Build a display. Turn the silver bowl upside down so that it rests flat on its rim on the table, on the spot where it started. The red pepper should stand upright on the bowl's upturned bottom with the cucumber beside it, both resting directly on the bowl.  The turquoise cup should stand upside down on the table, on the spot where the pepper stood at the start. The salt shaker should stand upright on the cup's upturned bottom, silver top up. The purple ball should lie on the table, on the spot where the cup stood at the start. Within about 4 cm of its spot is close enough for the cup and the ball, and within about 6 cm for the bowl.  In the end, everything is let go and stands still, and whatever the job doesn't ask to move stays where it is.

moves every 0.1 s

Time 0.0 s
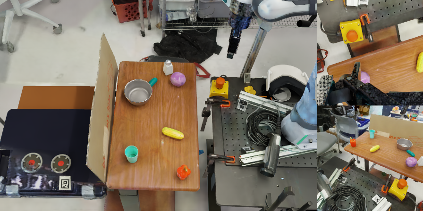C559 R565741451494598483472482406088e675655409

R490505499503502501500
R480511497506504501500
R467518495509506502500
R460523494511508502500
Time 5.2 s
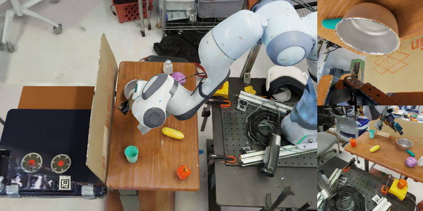C559 R473790438473568568420523445088e583674414

hold
hold
hold
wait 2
R495505506504500502460
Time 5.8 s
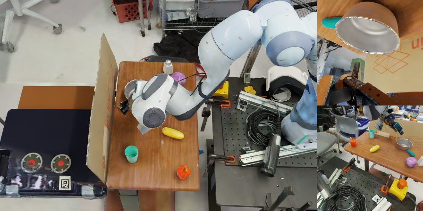C559 R472790439473567569420523445087e582674413

R489509513508500504460
R483516519512500507460
R480521520512500507460
R481521517511500507464
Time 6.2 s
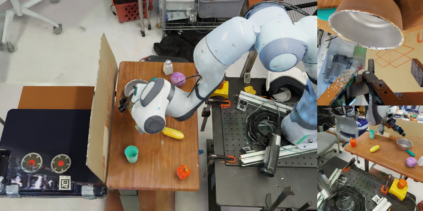C559 R469793444468557576418524447049e579679412

R484521513510500506474
R487518510508500505485
R490515507507500504495
R492512505506500504500
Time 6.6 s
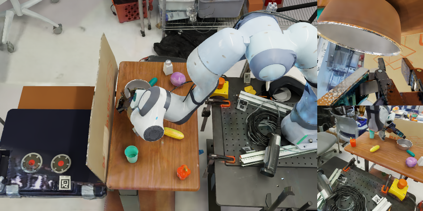C559 R466799447466549580417525450028e574685410

R494509503504500503500
R496509503
R497509503
R498510503
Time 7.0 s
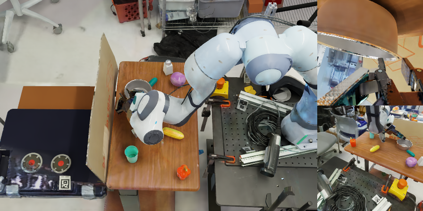C559 R464801448464546582417524450028e572688409

R498510503
R499509502
R499506501
R500504500
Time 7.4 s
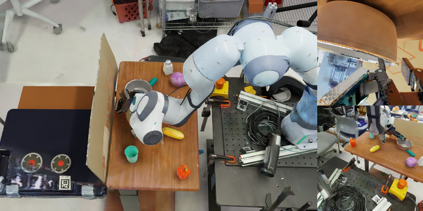C559 R464803449465545582417524450028e571690409

R500503500
R500503500
R501503500
R501503500500500499472
R501502500500500499472
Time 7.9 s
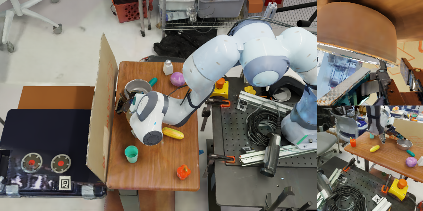C559 R464803449465545582417524450020e571690409

R500501500500500500475
R500500500500500500486
R500500500500500500495
R500500500500500500495
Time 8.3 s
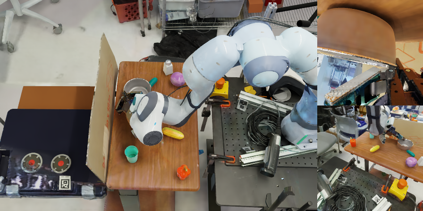C559 R464803449465545582417524450006e571690409

R500500500500500500495
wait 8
R499492499500499498495
R499485498501498495495
R499484496505495488495
R501485494508493482495
R504485493510492478495
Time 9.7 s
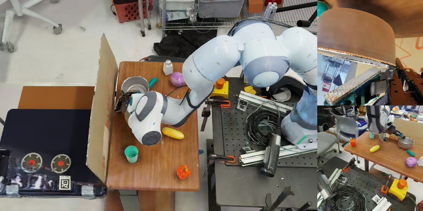C559 R462801448464545582421532448006e571690409

R506485493511492476495
R507481493511492475495
R508477494511492475495
R509472495511492474495
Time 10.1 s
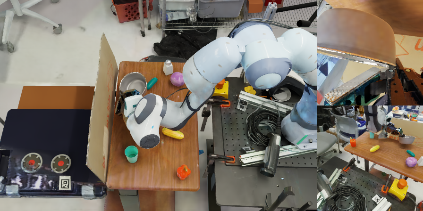C559 R462797446465542584438557446006e572689407

R511468495511493474495
R513470496510493474495
R514474496510493473495
R516477496510493473495
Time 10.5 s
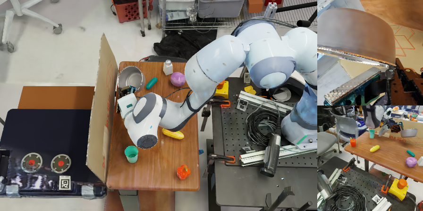C559 R462790445467540586458575449006e573687405

R518480497510493473495
R520480497510493473495
R522480497509493473495
R523478498509493472495
